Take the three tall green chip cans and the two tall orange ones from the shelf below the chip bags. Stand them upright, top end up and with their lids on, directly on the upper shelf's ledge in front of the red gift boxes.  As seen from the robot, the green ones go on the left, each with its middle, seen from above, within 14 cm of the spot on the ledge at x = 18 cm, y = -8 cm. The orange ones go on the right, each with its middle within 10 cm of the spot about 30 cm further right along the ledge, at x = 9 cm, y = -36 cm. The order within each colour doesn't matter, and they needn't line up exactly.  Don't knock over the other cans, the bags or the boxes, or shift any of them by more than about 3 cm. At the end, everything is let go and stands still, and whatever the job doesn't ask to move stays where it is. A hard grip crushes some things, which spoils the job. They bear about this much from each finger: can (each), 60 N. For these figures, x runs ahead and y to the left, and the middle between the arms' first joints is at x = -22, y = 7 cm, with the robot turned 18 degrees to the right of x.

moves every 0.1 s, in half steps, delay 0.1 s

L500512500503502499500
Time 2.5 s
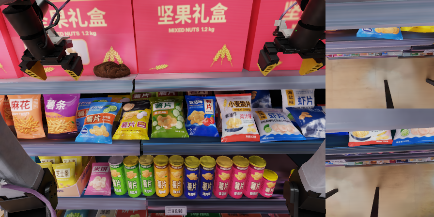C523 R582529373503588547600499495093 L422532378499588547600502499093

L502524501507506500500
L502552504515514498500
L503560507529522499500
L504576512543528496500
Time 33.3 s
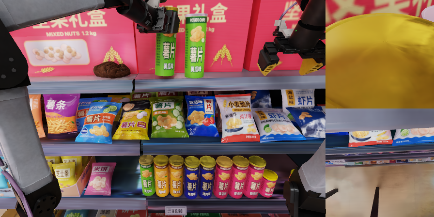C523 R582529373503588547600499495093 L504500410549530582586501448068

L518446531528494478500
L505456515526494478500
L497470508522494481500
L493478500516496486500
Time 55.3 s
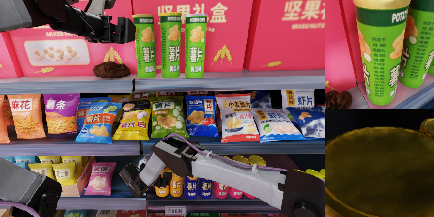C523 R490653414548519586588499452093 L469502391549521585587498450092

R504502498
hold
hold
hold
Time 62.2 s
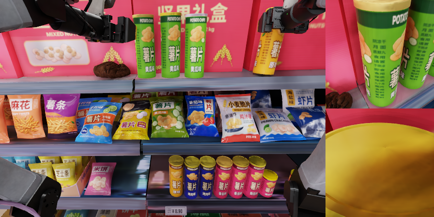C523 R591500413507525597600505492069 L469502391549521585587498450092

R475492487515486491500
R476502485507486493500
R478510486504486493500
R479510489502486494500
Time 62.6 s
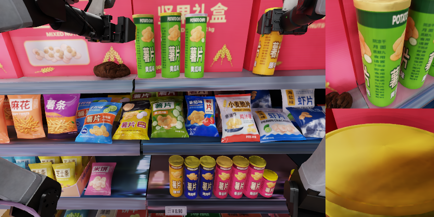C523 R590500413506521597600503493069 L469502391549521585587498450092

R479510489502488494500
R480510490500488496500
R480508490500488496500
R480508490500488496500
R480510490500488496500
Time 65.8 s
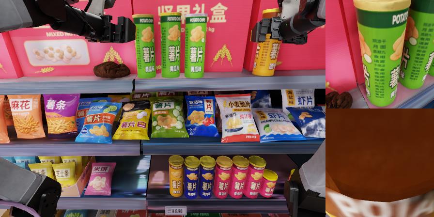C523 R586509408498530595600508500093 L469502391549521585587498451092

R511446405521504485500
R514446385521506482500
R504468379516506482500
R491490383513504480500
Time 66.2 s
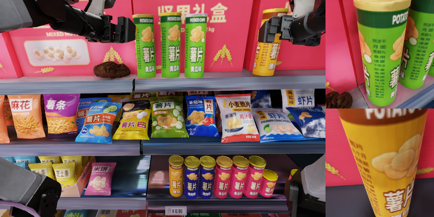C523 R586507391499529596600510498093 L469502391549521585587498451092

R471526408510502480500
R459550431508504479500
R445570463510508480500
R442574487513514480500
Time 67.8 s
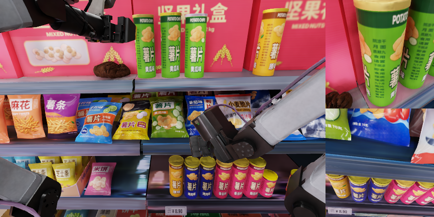C523 R533591372509546588598482499093 L469502391549521585587498451092

R408536536543530532500
R393534541544528535500
R392544543542528534500
R399558540538528529500
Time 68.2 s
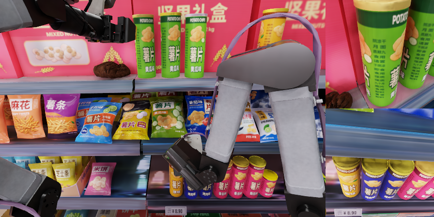C523 R518610374513542590599486492093 L469502391549521585587498451092

R407570545534530524500
R413578547533532519500
R425580554530532512500
R438584553528532504500
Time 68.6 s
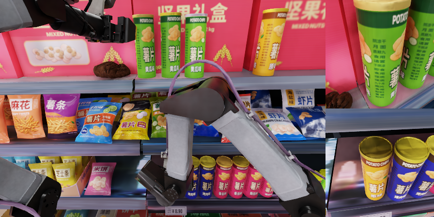C523 R500629380518539590598497482093 L469502391549521585587498451092

R459570550525530497500
R473556547526528493500
R491534540524526489500
R499520535524522489500
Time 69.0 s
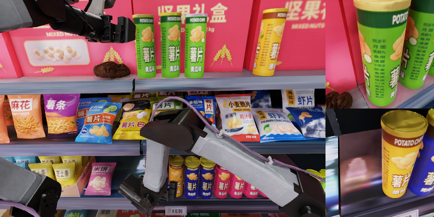C523 R490644385526536590596501472093 L469502391549521585587498451092

R508508529522518488500
R511502528522516488500
R515492524520514487500
R519484522521512490500
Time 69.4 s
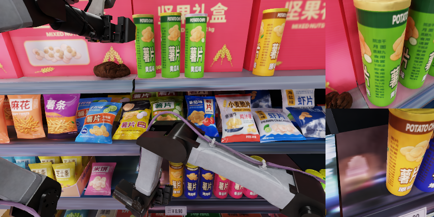C523 R487649387530535589595500468093 L469502391549521585587498451092

R521478518521510490500
R520476520521510490500
R519476519521510490500
R518476521520510491500
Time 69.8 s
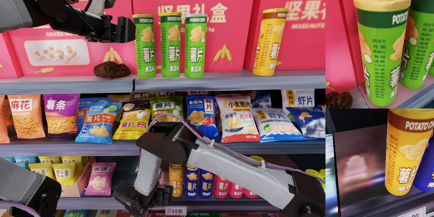C523 R488649387531534589594499467093 L469502391549521585587498451092

R515478517519508493500
R513480513516506494500
R506484506513504494500
R500486504509502496500
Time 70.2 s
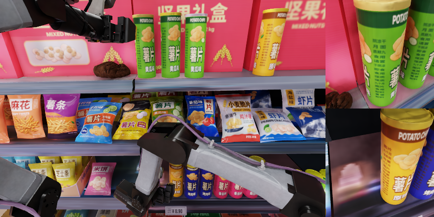C523 R490648389535528589593498464093 L469502391549521585587498451092

R496490502
R496494502
R496498500
R496498500
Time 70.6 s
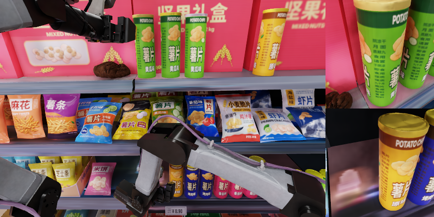C523 R490647390536525590593498463093 L469502391549521585587498451092

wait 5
R507508512502504501500
R515514524504508500500
R529524540507514497500
R548530552509518494500
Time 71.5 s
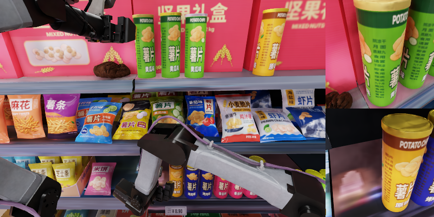C523 R490648392538524589592500461093 L469502391549521585587498451092

R557528553507520493500
R553522550505518492500
R542510546506516494500
R537506542505514496500
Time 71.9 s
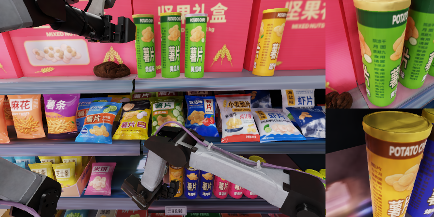C523 R497652401547521586588499452093 L469502391549521585587498451092

R537504538502514497500
R539506536500512496500
R538508534500512496500
R537510531499510494500
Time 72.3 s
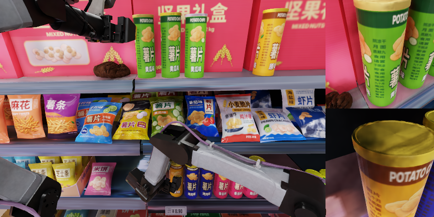C523 R501652407552520583584501446093 L469502391549521585587498451092

R532512528499510494500
R531512527499510494500
R527512524498508496500
R530514519497508493500
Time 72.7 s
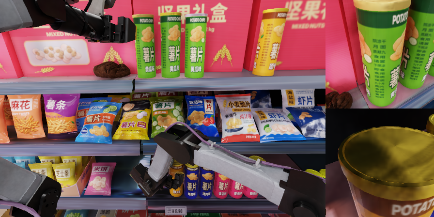C523 R504652413556519581582502443093 L469502391549521585587498451092

R527514510495506492500
R519514503497504493500
R515510495495502492500
R512510496495502492500
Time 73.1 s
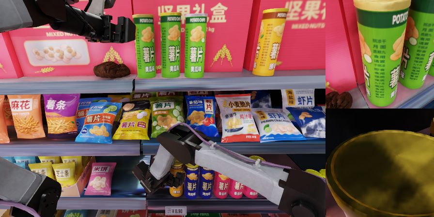C523 R506653414557519580581502441093 L469502391549521585587498451092

R512508496497502493500
R512508496497502493500
R513508494496500495500
R509506496
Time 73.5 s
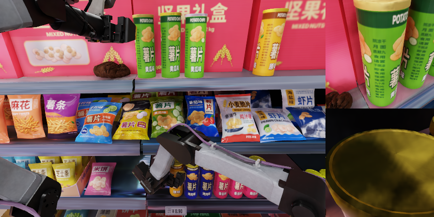C523 R506653414558519579581500441093 L469502391549521585587498451092

R509504496
R509504496
R507504497
hold
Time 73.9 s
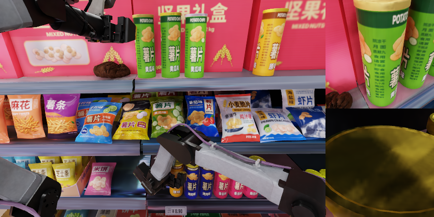C523 R508654413558519579581497441093 L469502391549521585587498451092

hold
hold
hold
R498498503
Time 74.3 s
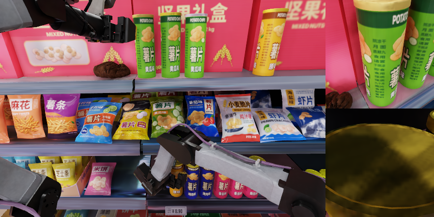C523 R508654413558519579581498441093 L469502391549521585587498451092

R498498503
R498498503
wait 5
R497498501
R497498501
R497498501500500500494
R497498501500500500494
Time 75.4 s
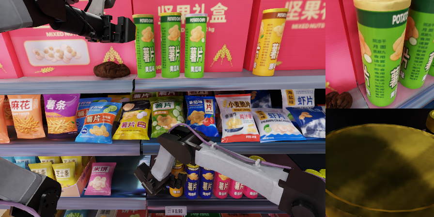C523 R508654413558519579581498441091 L469502391549521585587498451092

R497498501500500500488
R497498501502500501488
R496498502502500501488
R494498501502500501488
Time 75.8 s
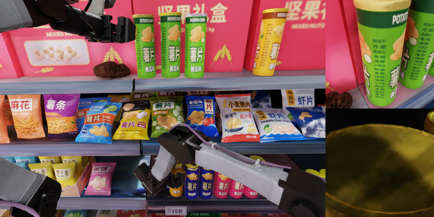C523 R508654414558519579581498441074 L469502391549521585587498451092

R494498501502500501488
R494498501502500501488
R496498502500500500488
R497498501500500500494
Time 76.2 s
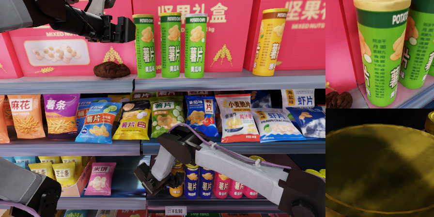C523 R508654414558519579581498441068 L469502391549521585587498451092

R498498499502500501494
R494488498503500499494
R489478498504500498504
R480474483504498498500
R475470472505494496500
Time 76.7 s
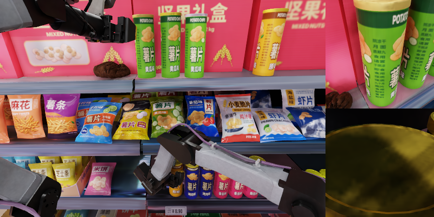C523 R508654414558519579581498441068 L469502391549521585587498451092

R465468447504488498500
R455466426504482498500
R444466412503478502500
R439466409503476507500
